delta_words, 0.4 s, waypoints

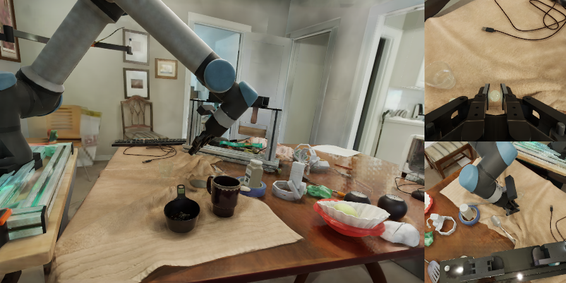R -48 210 756, -56 79 25, 41 0 91, 16. Camera 302, 2 22 97, 100 -9 0

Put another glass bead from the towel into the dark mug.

R right 56 up 28 near 137 tipnear 6 ccw 6 tipright 20 close 1
